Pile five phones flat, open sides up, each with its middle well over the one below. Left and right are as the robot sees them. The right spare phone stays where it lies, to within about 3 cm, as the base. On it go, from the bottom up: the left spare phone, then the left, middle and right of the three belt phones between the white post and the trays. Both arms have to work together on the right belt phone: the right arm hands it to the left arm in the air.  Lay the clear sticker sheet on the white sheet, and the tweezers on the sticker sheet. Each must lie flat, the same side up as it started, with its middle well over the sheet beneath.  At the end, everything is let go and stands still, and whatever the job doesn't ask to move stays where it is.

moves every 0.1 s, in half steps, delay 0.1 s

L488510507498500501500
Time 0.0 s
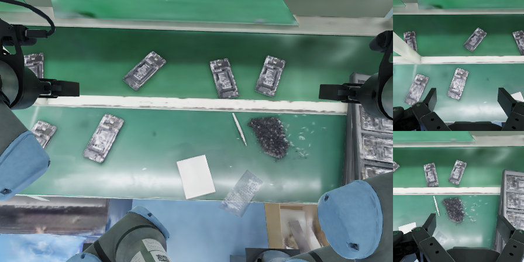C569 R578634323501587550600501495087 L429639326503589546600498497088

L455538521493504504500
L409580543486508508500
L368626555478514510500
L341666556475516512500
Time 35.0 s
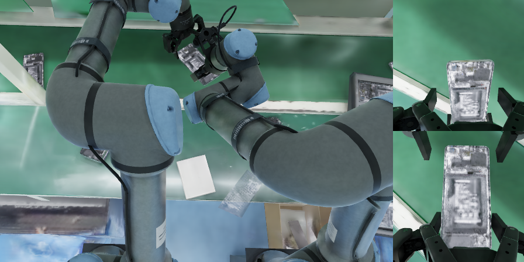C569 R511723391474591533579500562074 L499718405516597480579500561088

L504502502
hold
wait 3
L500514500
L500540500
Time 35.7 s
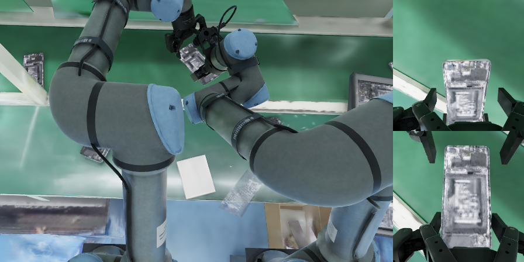C569 R511723391474591533579500562074 L499718406516596479579500562088

L500550500
L500534500
L500510500
hold
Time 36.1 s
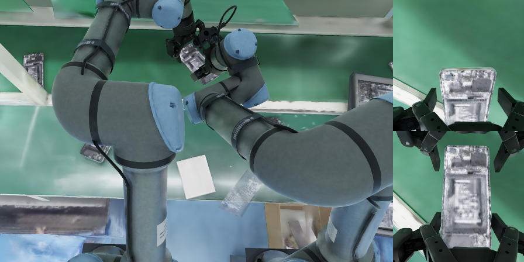C569 R511723391474591533579500562074 L499724406516596479579500562088

hold
hold
L500502500500500500460
L500502500500500500460
L500500500500500500460
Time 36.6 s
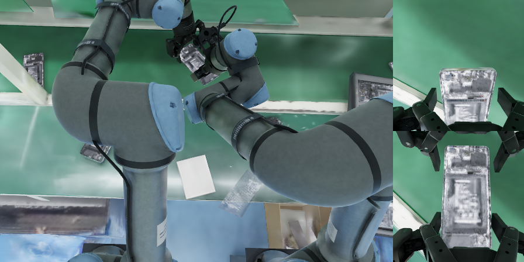C569 R511723391474591533579500562074 L499725406516596479579500562075

L500500500500500500460
L500500500500500500460
L500500500500500500460
hold
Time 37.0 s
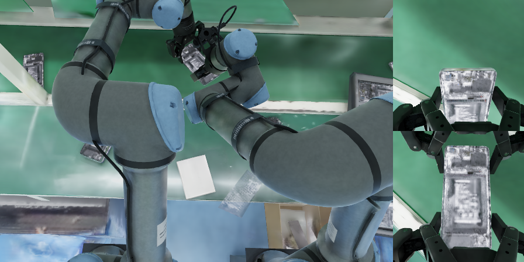C569 R511723391474591533579500562074 L499725406516596479579500562075

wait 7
R498500501500500500514
R497500499500500500514
R499500498500500500514
R499500498500500500511
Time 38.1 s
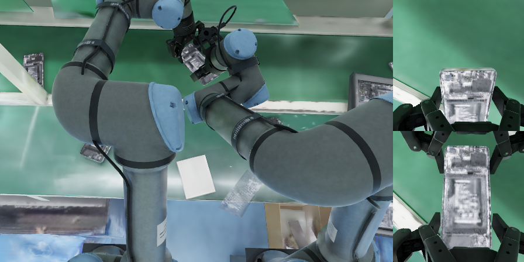C569 R510723391474591533579501562088 L499725406516597479579500562075

hold
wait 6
R513484483
R527468466
R549446440
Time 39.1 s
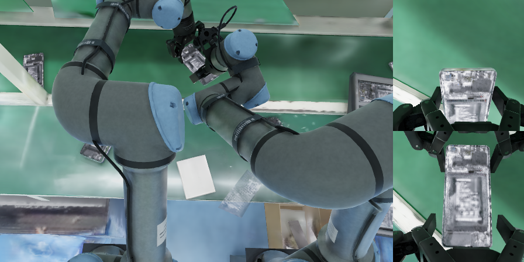C569 R512721388474591533579500562087 L499725406516596479579500562075

R561436426
R544454447
R519482480
hold
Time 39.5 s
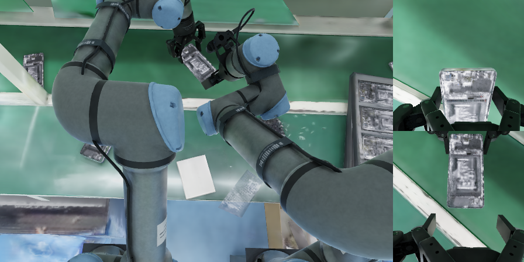C569 R520712379474591533579500562087 L499725406516596479579500562075

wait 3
L496500498
L482500492503506501490
L460498486503512501490
L438492480505520501490
L421492471505526501490
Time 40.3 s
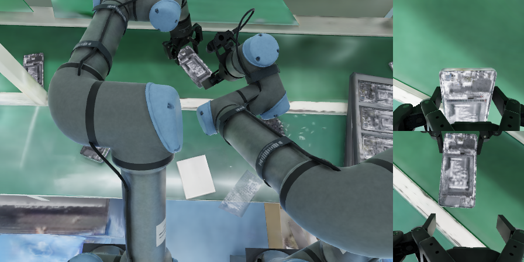C569 R520713379474591533579500562087 L493725403514597479583500556075

L408492460507532501490
L397492448505536501490
L389494439505538501490
L386494429505542504490
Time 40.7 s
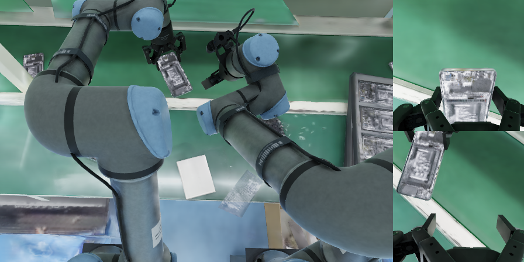C569 R520713379474591533579500562087 L475725394509597479593499537075

L385496420504544502490
L387498410502546503490
L390500404501544502490
L397500400501544502490
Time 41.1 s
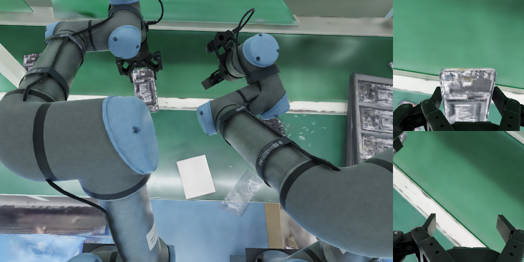C569 R520713379474591533579500562087 L455725377501598479600500509075

L406502399498544501490
L416504401497542502490
L427504404497538502490
L437504409496534500490
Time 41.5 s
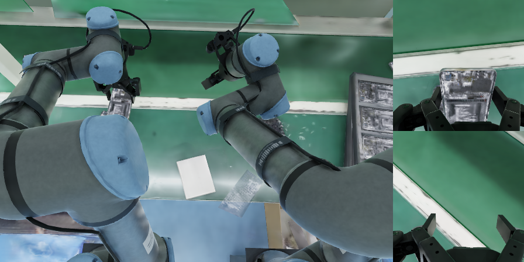C569 R520713379474591533579500562087 L439726359495597477598501482075

L448504421496530500490
L461504435496524500490
L472502451498518501490
L481500471500512500490
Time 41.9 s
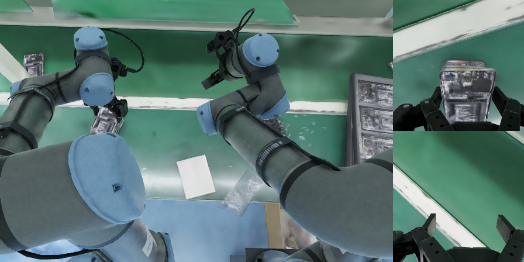C569 R520713379474591533579500562087 L431727345491597475594500466075

L491498489
L496498498
hold
hold
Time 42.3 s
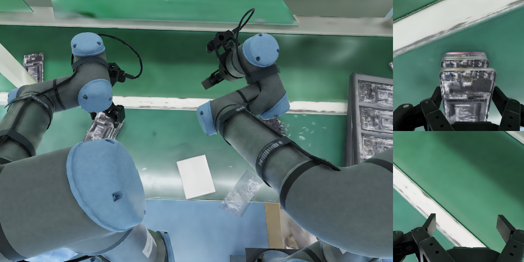C569 R520713379474591533579500562087 L430727344491597476593500463075

L498498504
L498498504
L498498501
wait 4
L500512500
L500524500
L500522500
L500514500
L500510500
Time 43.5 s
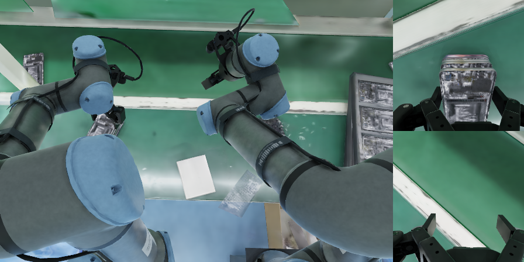C569 R520713379474591533579500562087 L430730344491597476593500463075

L500510500498500501514
L501508497498500501513
L502504499500500500513
L502502499500500500509
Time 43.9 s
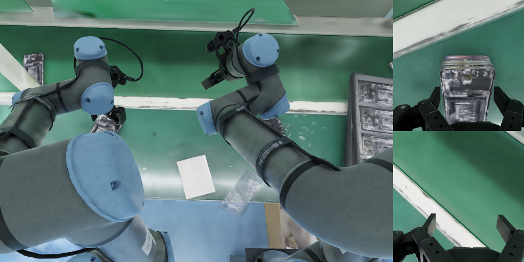C569 R520713379474591533579500562087 L430732344490597476593500463083

L502480499
L500456500
L496416489
L491394475
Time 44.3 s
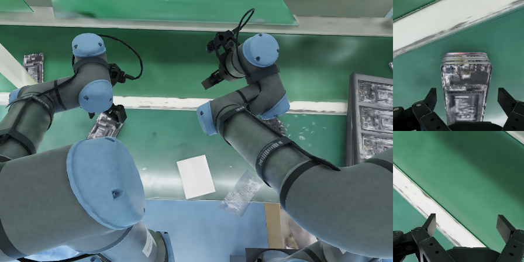C569 R520713379474591533579500562087 L430725343490596475593500463088

L486380467
L486382467
L491426480
L495468491
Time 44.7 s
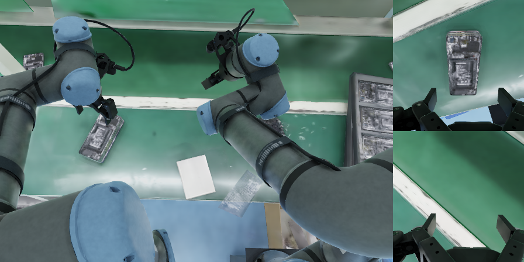C569 R520713379474591533579500562087 L428706338490596476593500463088

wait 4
R500500496
R499500487497504499500
R496500472494508501500
R491498457490514503500
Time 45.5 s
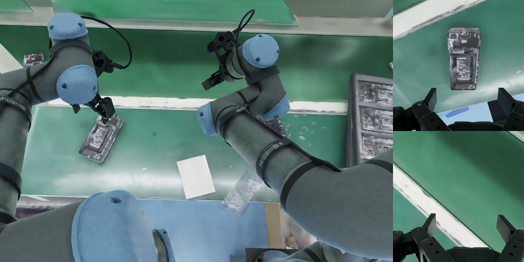C569 R520713377474591532580501560087 L427704337490597476593500463088

R490498441487520505500
R490500430485524506500
R491502420482528505500
R494504409481532504500
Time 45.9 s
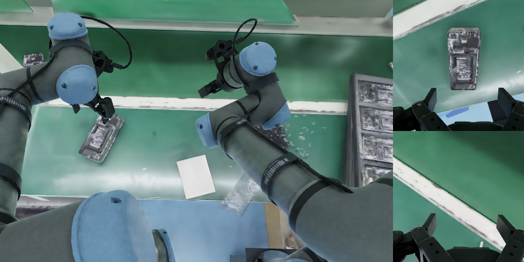C569 R518713367475593528587508549087 L427704337490597476593500463088

R496506401480536505500
R502508395479538503500
R505512391479540503500
R509514387479544500500
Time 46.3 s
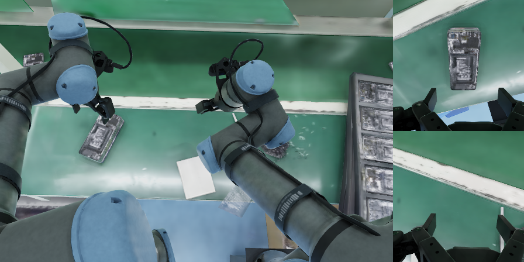C569 R519715346479596519596516523087 L427704337490597476593500463088

R515518385479546500500
R522522386480546497500
R526524388480544497500
R530528391484544496500
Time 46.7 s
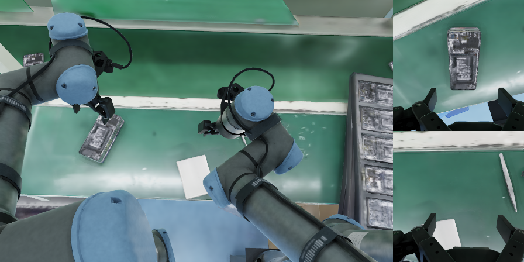C569 R522719325485598512598516492087 L427704337490597476593500463088

R536528397484544496500
R539532402484544493500
R541532410486542492500
R539532415489540493500
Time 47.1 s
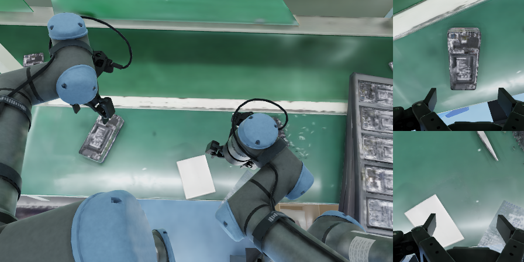C569 R529725307491599505592510463087 L427704337490597476593500463088

R541530426492536493500
R539530434493534492500
R535528443495530491500
R531526453496526493500
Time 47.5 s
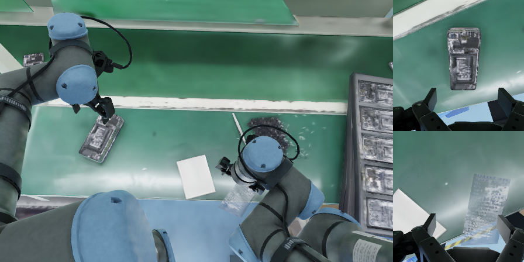C569 R536731294497600502582503443087 L427704337490597476593500463088

R526520465497520495500
R520516475498514497500
R512508484498508497500
R505504493
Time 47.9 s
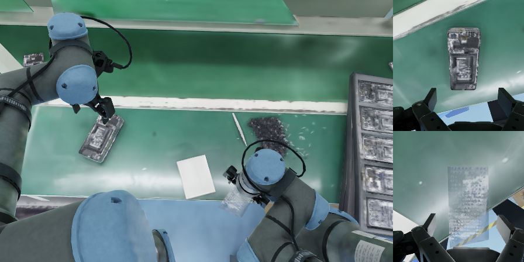C569 R540734289500600500576500435087 L427704337490597476593500463088

hold
hold
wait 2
R499516503501496502500
R503544505501488502500
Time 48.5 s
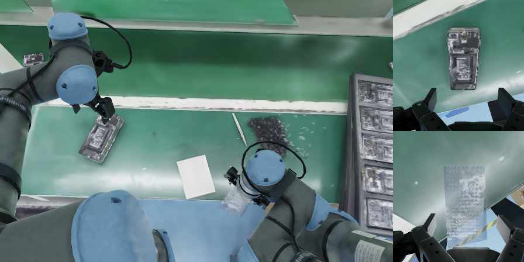C569 R540734289500600500576500435087 L427704337490597476593500463088

R508556502500484500500
R509536500499490498500
R503510498
hold
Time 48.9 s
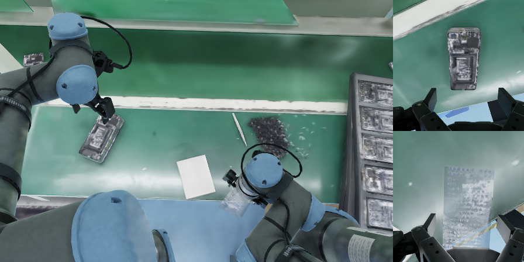C569 R541741289500600500580500440087 L427704337490597476593500463088

hold
hold
R502500499500500500479
R502500499500500500479
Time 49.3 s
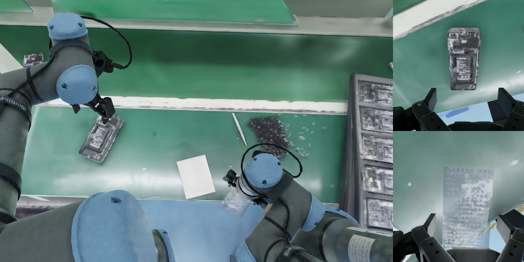C569 R541741289500600500580500440087 L427704337490597476593500463088

R502500499500500500479
R502500499500500500494
hold
hold
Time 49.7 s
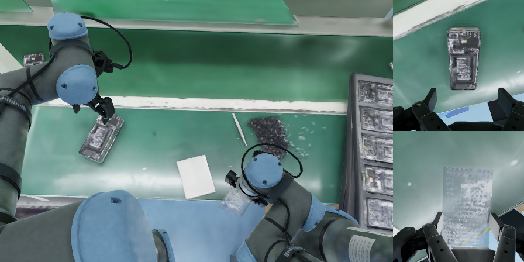C569 R541741289500600500580500440070 L427704337490597476593500463088

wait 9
R500478500
R500456500
R483438507500500500482
R470438512500500500482
R474460510500500500482
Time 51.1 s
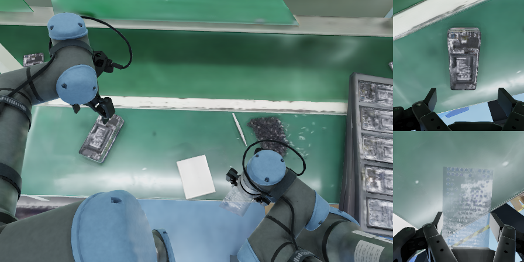C569 R539732290501600500580499440070 L427704337490597476593500463088

R487484505
hold
hold
hold
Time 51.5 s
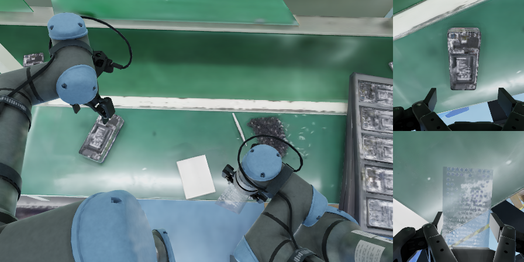C569 R538730290500600500580500440070 L427704337490597476593500463088

hold
R495498503500496500490
R484498509500486500490
R468496516500470500490
R451498523500456500490
R436498529500446500490
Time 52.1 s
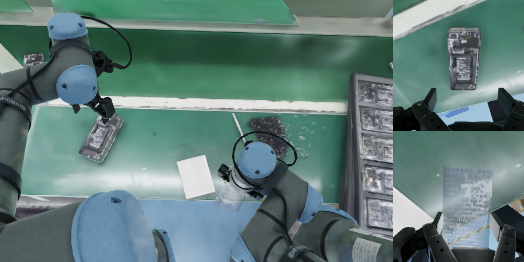C569 R533729293500600500588500453070 L427704337490597476593500463088

R427502533500440500490
R419506532500436500490
R417512531500434500490
R417516529500436500490
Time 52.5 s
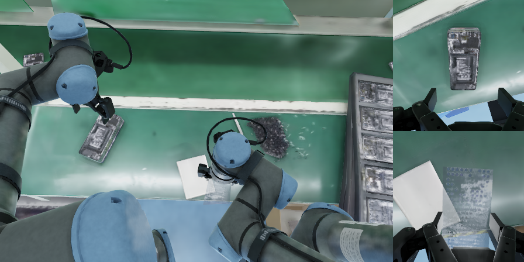C569 R519730299500600500600500492070 L427704337490597476593500463088

R424518525500440500490
R434518522500448500490
R449514515500460500490
R467510510500476500490
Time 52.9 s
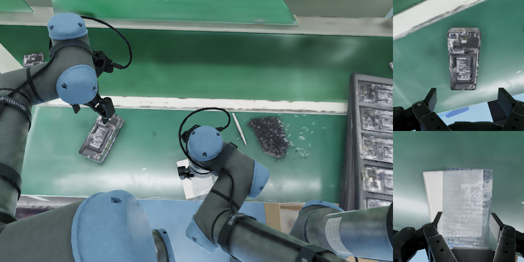C569 R506734303500600500597500526070 L427704337490597476593500463088

R486504503500490500490
R496502500
hold
hold
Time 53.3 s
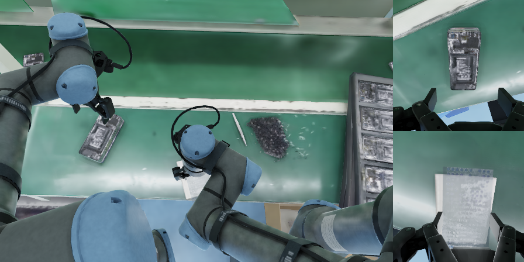C569 R504734303500600500595500530070 L427704337490597476593500463088

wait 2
R500512500
R500524500
R500528500
R500522500
R500516500
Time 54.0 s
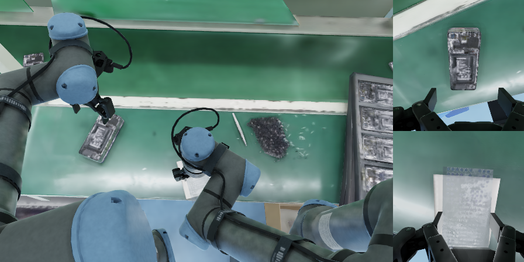C569 R504738303500600500595500530070 L427704337490597476593500463088

R502510499500500500514
R502506499500500500514
R500504500500500500514
R500502500500500500508
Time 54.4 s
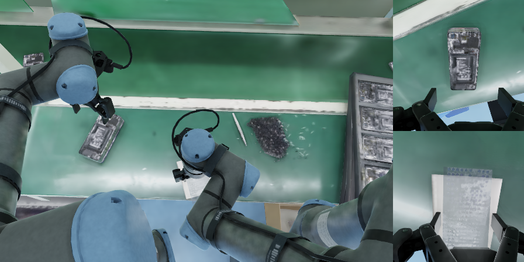C569 R504739303500600500595500530084 L427704337490597476593500463088

R500478500
R500456500
R512432516500500500460
R527428531500500500460
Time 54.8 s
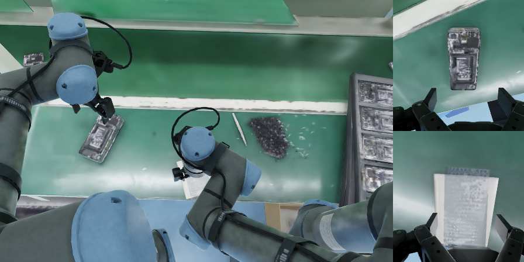C569 R505733304500600500595499530083 L427704337490597476593500463088

R523450528498500501460
R509480511498500501466
R500500500500500500482
R500500500500500500491
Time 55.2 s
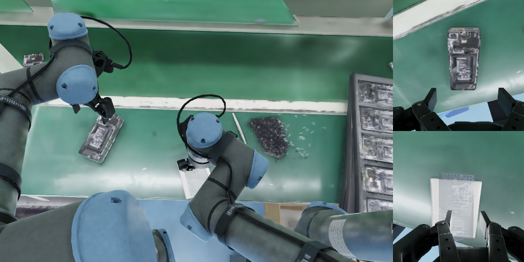C569 R508727307500600500595500530035 L427704337490597476593500463088

hold
hold
hold
hold
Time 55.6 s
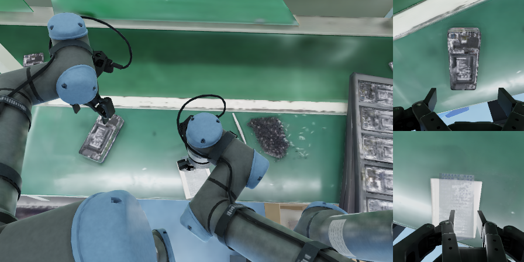C569 R507727307500600500595500530034 L427704337490597476593500463088

R510502517
R537504564
R577508622
R619514660
R649520664500502500500
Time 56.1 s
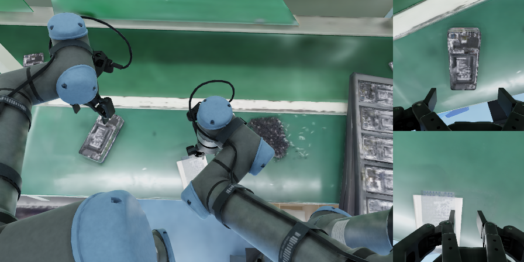C569 R519728325500600500595500530034 L427704337490597476593500463088

R650522638
R613518590
R554510538
R515502510
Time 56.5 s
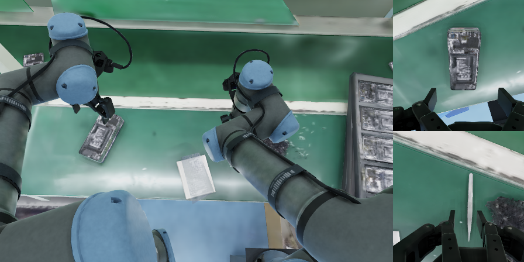C569 R541732344500600499596500529034 L427704337490597476593500463088

hold
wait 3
R500512500
R500524500
R502534499500498500500
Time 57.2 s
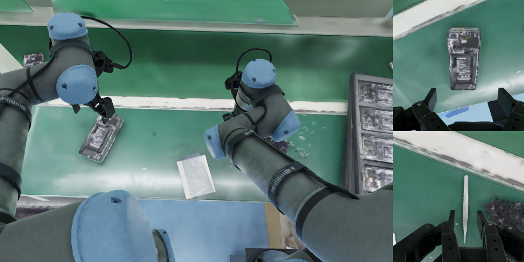C569 R541733344500600500596500529034 L427704337490597476593500463088

R501534497
R501522497
R501514497500498500488
R500508500500498500488
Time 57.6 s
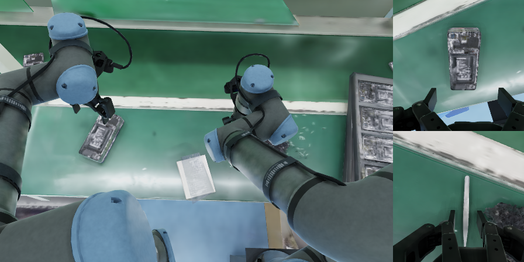C569 R541738344500600500595500530034 L427704337490597476593500463088

R500508500500498500488
R500504500
R500502500500500500478
R502502499500500500478
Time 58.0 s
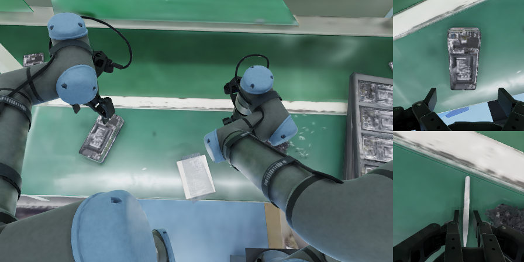C569 R541738344500600500595500531022 L427704337490597476593500463088

R502502499500500500478
R501500497500500500493
R499500498500500500493
R499500498500500500493
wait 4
R500478500
R500456500
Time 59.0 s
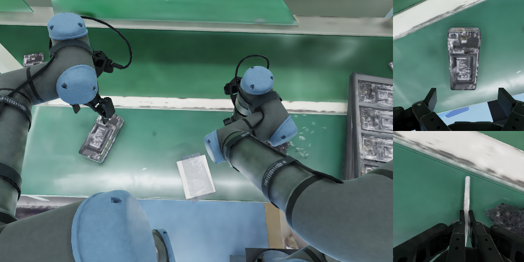C569 R541738344500600499595500531007 L427704337490597476593500463088

R490436490
R479436480
R481458483
R493484495
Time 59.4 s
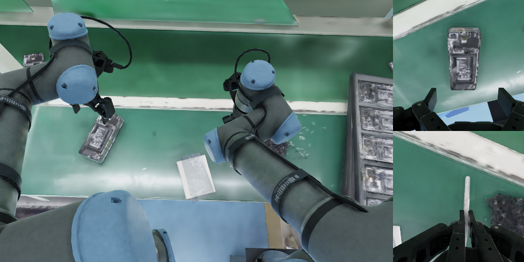C569 R539727341500600500595500531007 L427704337490597476593500463088

hold
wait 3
R486500492
R452504468
R409508432
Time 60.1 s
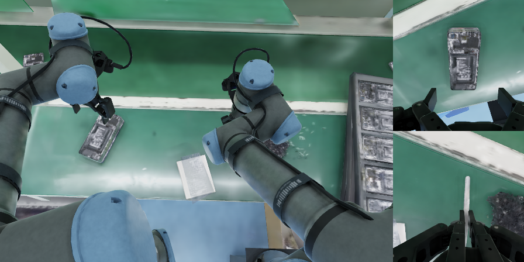C569 R536728340500600500595500531007 L427704337490597476593500463088

R379510401
R371512378
R380514366
R402516369
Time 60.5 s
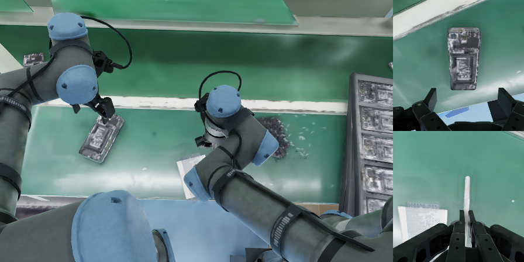C569 R513730319500600500595500531007 L427704337490597476593500463088

R430512393
R459508429
R482502469
R498500492
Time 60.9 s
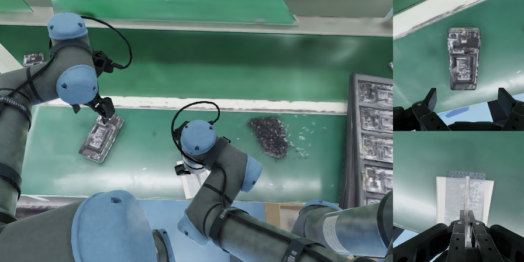C569 R504732304500600500595500531007 L427704337490597476593500463088

hold
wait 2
R500512500
R500524500
R500522500
